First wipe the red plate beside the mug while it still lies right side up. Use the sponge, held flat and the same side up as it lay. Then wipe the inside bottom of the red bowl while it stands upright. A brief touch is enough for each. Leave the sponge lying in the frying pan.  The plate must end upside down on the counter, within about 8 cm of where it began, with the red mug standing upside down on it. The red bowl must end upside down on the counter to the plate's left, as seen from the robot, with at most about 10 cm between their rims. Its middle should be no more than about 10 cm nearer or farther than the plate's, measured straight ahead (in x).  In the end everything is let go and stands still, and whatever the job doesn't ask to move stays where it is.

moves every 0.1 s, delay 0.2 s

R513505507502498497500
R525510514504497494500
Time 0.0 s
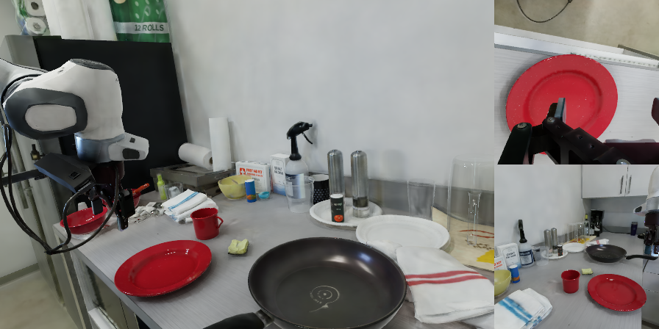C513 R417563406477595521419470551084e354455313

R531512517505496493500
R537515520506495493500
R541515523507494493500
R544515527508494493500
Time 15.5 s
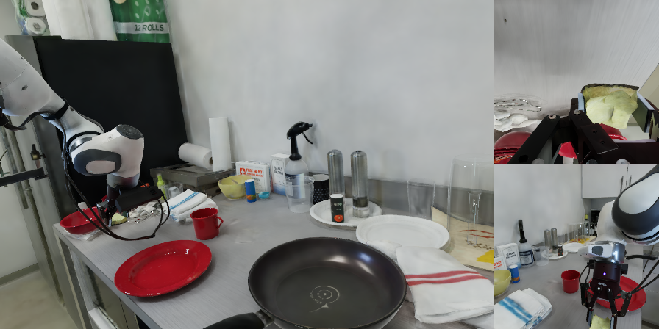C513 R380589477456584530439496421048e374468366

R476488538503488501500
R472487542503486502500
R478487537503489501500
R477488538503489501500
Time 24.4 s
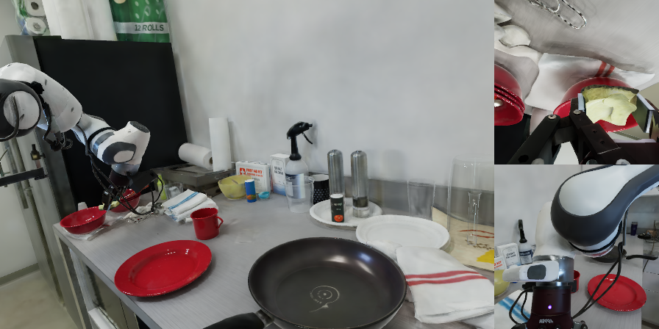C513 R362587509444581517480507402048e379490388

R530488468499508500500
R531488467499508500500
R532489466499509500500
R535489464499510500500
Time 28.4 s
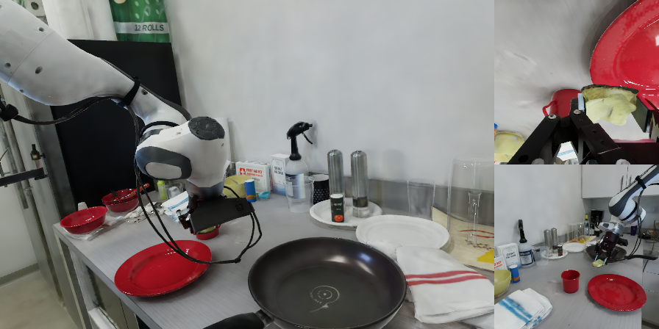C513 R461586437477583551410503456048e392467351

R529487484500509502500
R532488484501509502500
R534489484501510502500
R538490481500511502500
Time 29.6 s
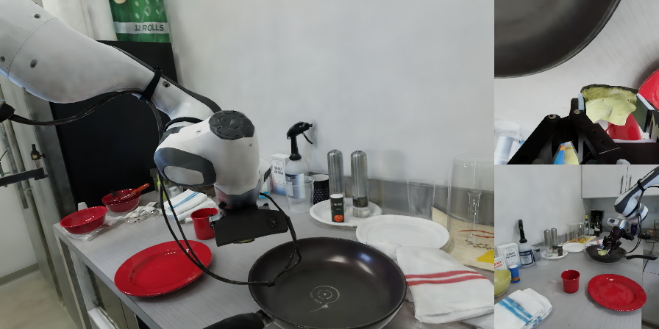C513 R490585415494584554401502485048e398469347

R536496486500509503500
R537498486500508502500
R538500486501508503500
R542502483501510503500
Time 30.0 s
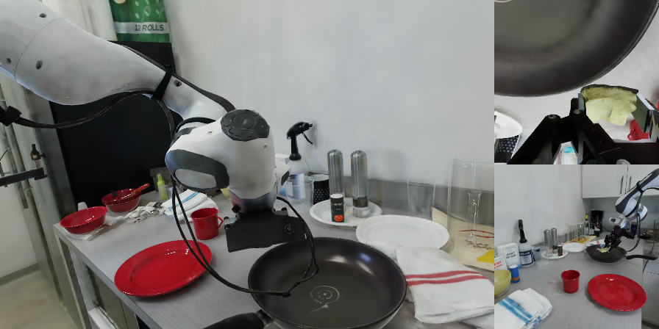C513 R500585408499584554400502495048e402471346

R535502487501508503500
R532512489501506503500
R530520491501505503500
R531527491501505503500
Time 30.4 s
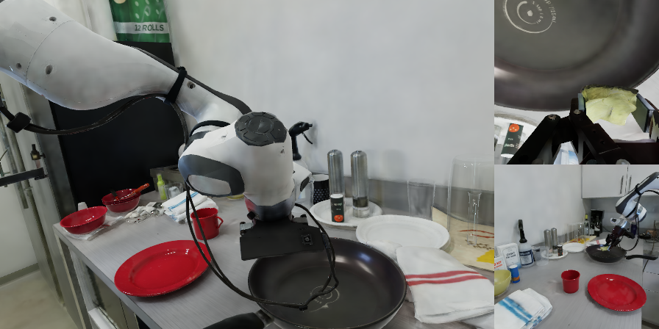C513 R508586401503584554400502503048e405474346

R527523494501504502500
R523524497
R519522501
R517520503
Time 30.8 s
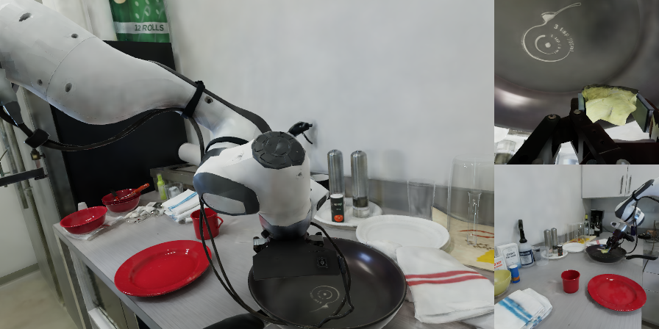C513 R515595396505584553400500509048e411479346

R515517504
R514514504
R513509505
R511506507
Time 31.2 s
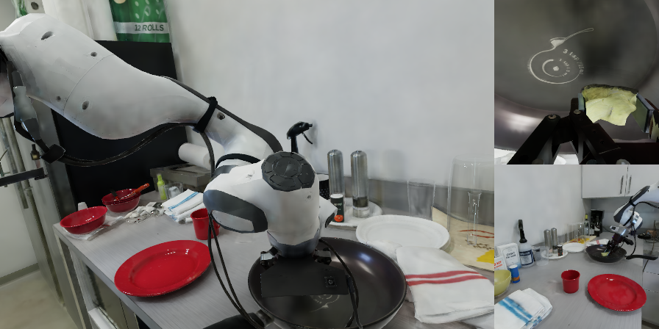C513 R518602395505585553400500510048e415484347

R510504508
R509504508
R508505508
R508505507
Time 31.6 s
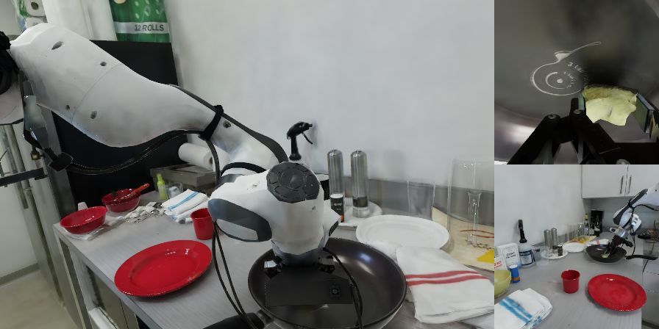C513 R519606394505585553400500510048e417486348

R508504507
R508501507502499500518
R508498507502499500518
R507497508502499500516
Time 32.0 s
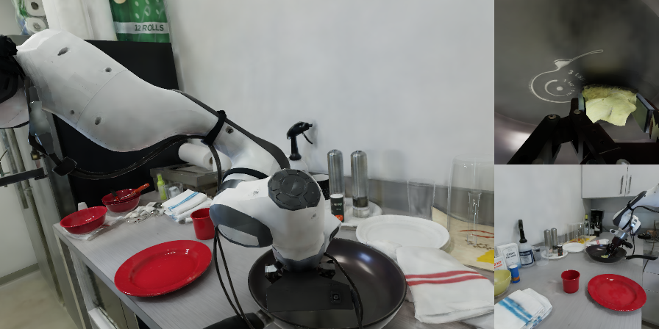C513 R519608394505585553400500510048e418487348

R507496508503499500507
R507496508
R506497506
R503498503
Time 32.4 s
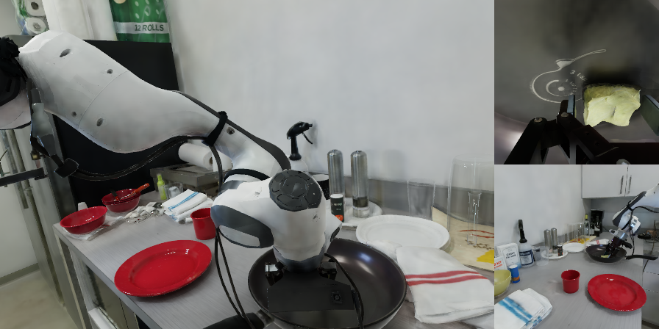C513 R519608395505585553400500510066e419488348

hold
R498500501
R497499501
R497499501
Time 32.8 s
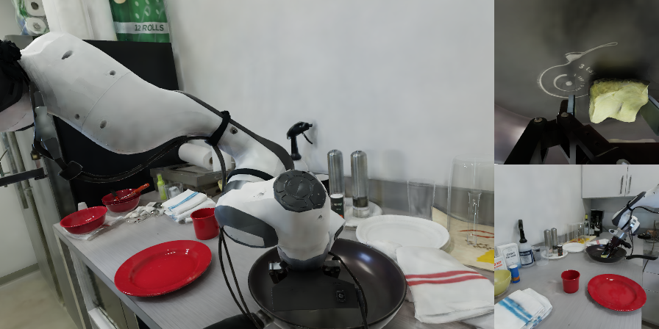C513 R521608396506584554400500510066e420489347

R498499500
hold
hold
hold
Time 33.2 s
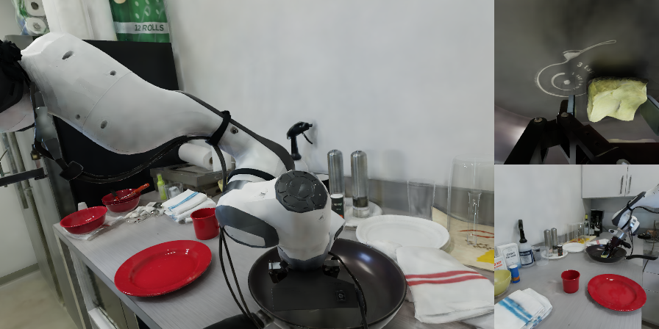C513 R521607396505583555400500509066e420489347

R499481499
R499462499
R490444502493502499468
R480433504487506499468
R466439509480509498471
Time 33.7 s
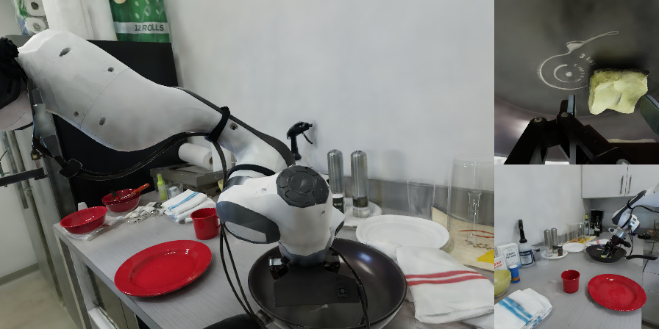C513 R522604397505583555400500508065e418487347

R454450514477511497480
R447466515478512496490
R445478514480513495500
R447485510483512495500
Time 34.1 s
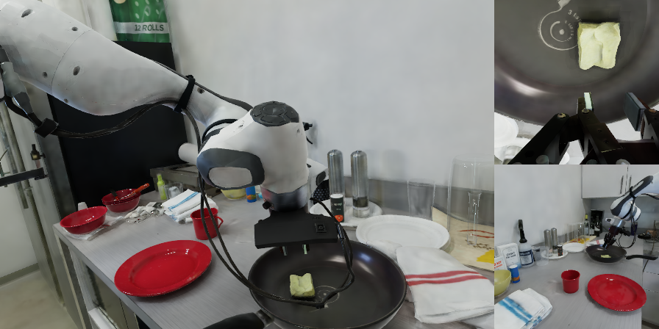C513 R517587401509592539401504513034e407477350

R448488508486511495500
R449489508489510496500
R449489510491509496500
R459490506494508496500
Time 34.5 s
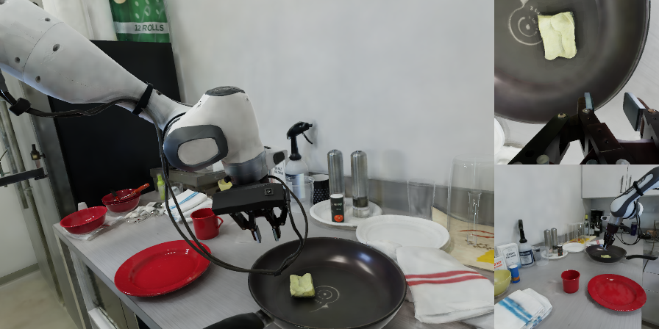C513 R503583407514597520403510520034e395470354

R459492508496507496500
R458493510497507496500
R454494513497507496500
R461494511498505496500
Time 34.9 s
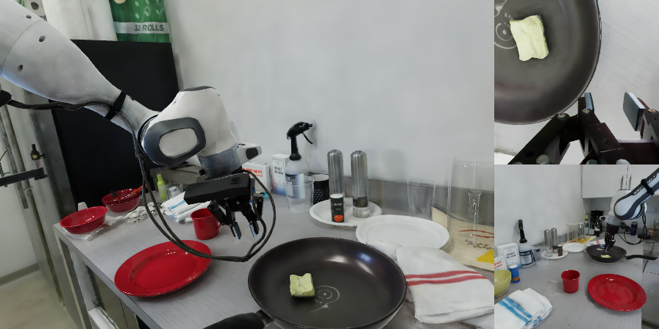C513 R491582411517598510404514525034e387466354

R459494513499505496500
R457494514499505496500
R453495516499506496500
R460495513500505496500
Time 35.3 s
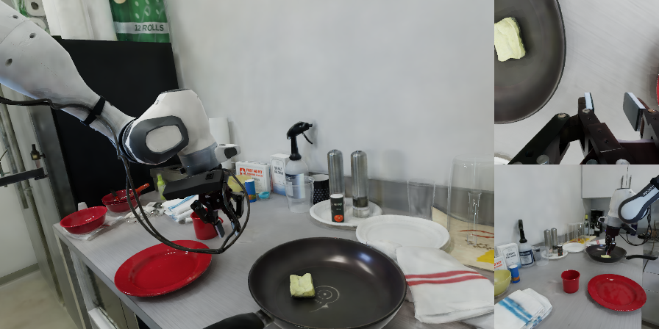C513 R481582416519598504405517528034e382464353

R459496514500505496500
R458496514500505496500
R454497516499505495500
R460496513500504496500
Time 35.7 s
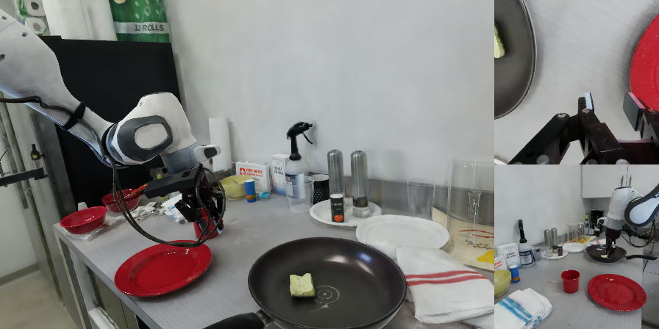C513 R470582421522597500407521531034e378462352

R457497513499504496500
R456497512499505496500
R451498514498505496500
R458498511499504497500
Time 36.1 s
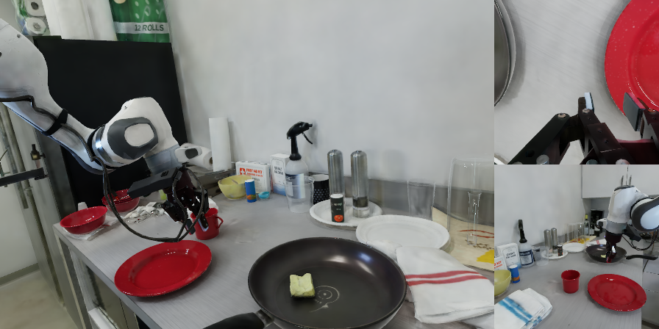C513 R460582426527596496409527533034e375461352

R457498513499504497500
R456499513498505496500
R452499515498505495500
R458499512499504495500
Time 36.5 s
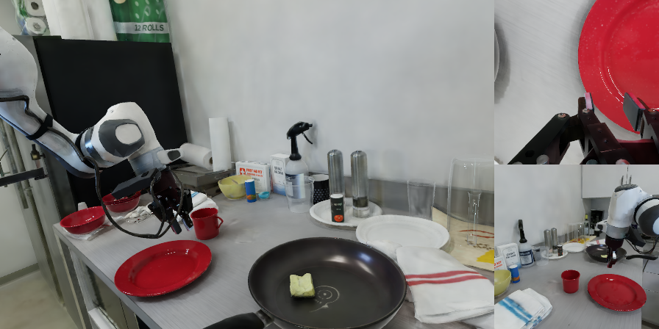C513 R449583431530595492412531535034e372461352

R458500513498504494500
R458501513497505493500
R454503515497506492500
R463503514498504494500
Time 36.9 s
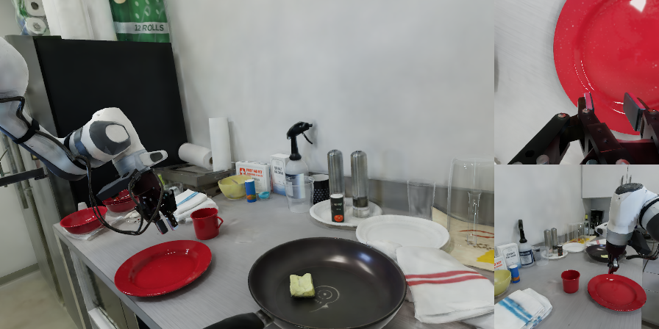C513 R438584436535593488415537537034e369461354

R464505517496505491500
R466507518494505489500
R462509522493506486500
R470508520495504489500
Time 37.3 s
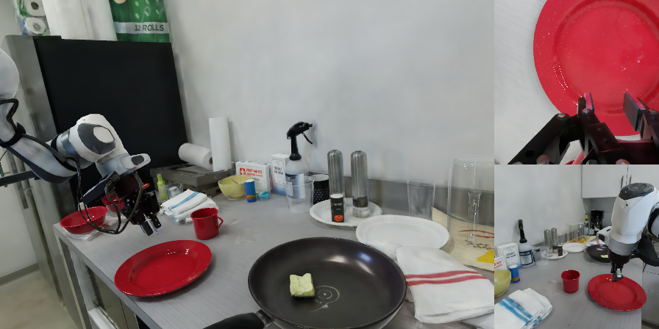C513 R426585439539590483418543539034e365461356

R470511521493505485500
R471513520491506482500
R477511518493505484500
R476514520492505482500
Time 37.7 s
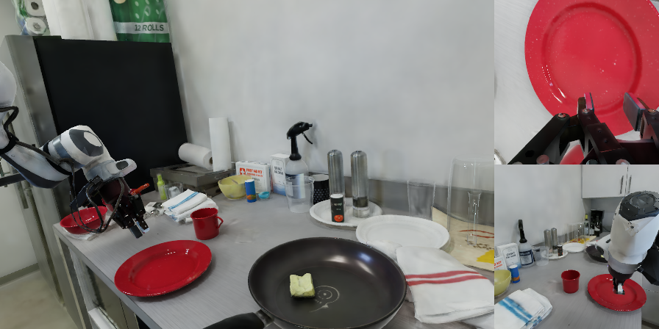C513 R416588443548584474426555538034e360465364

R479515518491505480500
R486512515492504483500
R486513516492503483500
R488511515493503484500
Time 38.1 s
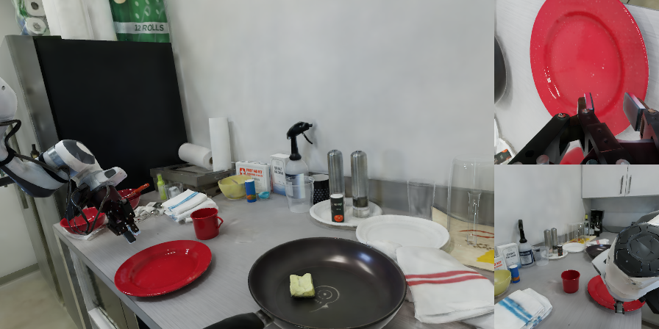C513 R409592446559572463437569536034e354472374

R488509514494503485500
R489508513495502487500
R490507512496502488500
R491505511497502489500
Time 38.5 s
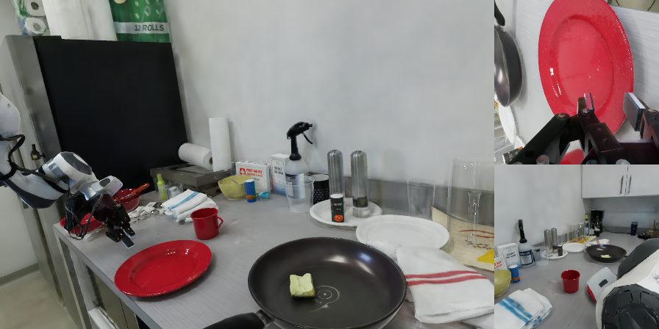C513 R406596448566560455448580531034e349480383

R491505511497502490500
R490505510497501491500
R489505510497501491500
R490504509498501492500
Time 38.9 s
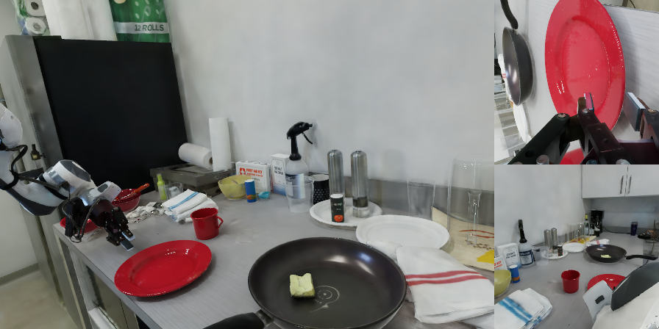C513 R404597449570553451455585528034e346486388

R491503507500501494500
R493502506501500496500
R494500505502500497500
R495499504
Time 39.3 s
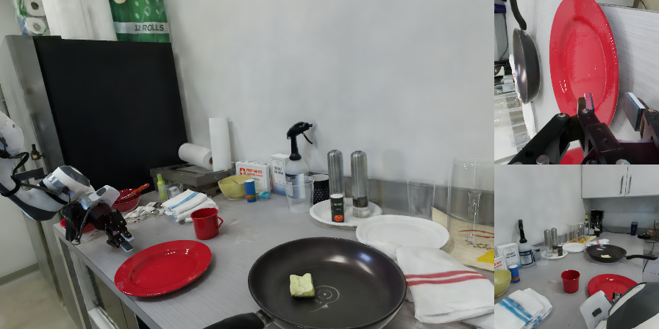C513 R403599450572546449461589525034e343492392

R495498503
R495499502
R497500501
hold
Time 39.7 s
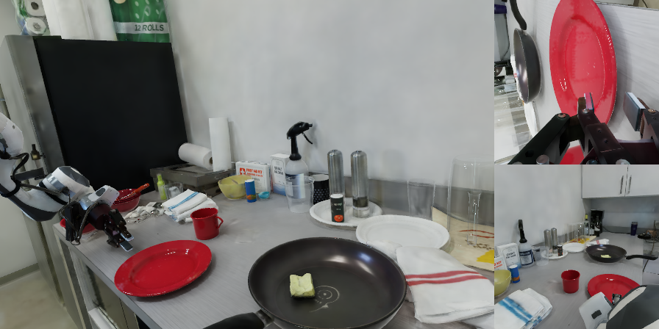C513 R402599451573546449462589526034e343492392

hold
hold
hold
hold
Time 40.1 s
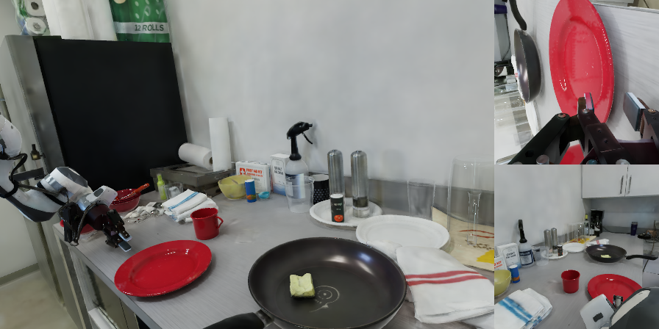C513 R401599451573545449463589526034e342493392

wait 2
R503507499
R506515498
R508520497
R510524497
R511521497
R512516497
R512511496
